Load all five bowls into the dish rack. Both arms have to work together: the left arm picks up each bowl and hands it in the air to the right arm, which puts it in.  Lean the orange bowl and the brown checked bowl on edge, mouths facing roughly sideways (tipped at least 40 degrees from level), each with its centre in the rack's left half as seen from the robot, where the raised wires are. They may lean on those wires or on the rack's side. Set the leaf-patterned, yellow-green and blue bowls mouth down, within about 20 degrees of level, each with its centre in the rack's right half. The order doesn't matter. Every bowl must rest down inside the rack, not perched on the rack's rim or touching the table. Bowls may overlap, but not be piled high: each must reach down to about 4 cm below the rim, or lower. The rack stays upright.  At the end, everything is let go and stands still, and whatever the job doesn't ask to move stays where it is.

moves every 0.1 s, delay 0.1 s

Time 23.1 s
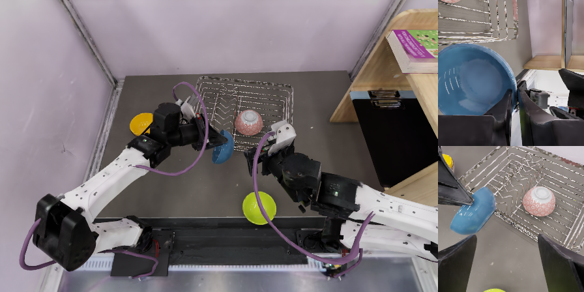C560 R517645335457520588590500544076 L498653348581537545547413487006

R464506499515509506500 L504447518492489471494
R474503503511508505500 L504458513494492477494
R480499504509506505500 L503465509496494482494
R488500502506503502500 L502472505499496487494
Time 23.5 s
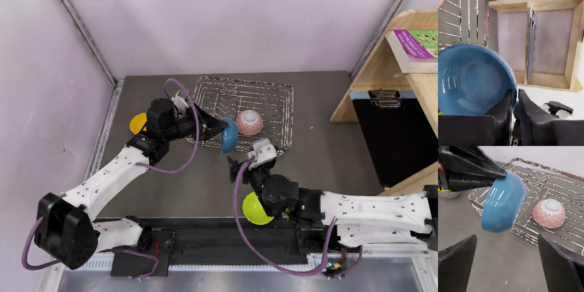C560 R507648333461505592592500539076 L499643354582524552527404502006

R492504501503502499500 L501477502501497491494
R494508500501501496500 L500480501503498493494
R494512499500500494500 L500482500504498495494
R493514498499499493500 L500483500504498495494
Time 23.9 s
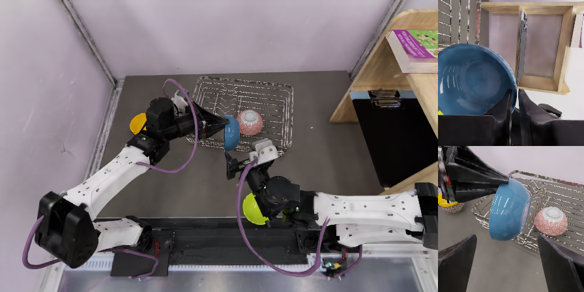C560 R506644334464498593593505536076 L499641355583521552521402506006

R492516498499499492500 L500484500504498496494
R493515498499499492500 L500485500504499496494
R496511499499499494500 L500488499504499497494
R499505500500500496500 L500491498503500498494
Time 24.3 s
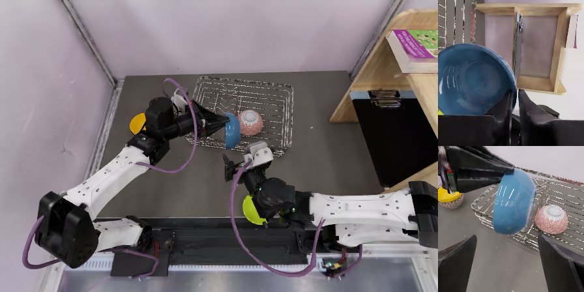C560 R504647334463500593593501537076 L499639355583518553518402505006

L499494497
L499496497
L500499498
hold
